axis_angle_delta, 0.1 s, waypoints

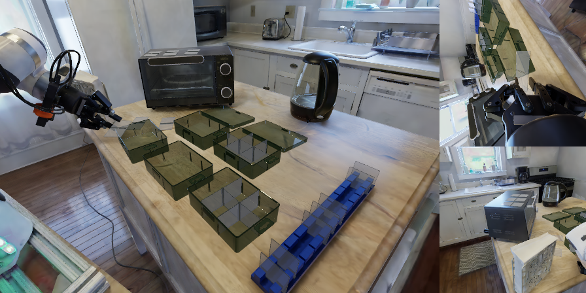R 392 79 61, 43 -67 -61, -31 52 -80, 36. Camera 9 -560 384, 71 45 -54, 52 -85 -4

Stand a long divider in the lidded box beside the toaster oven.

position: 0.3 0.1 -0.7; rotation: -0.08 0.82 -0.57 1.2; gripper: 3.6
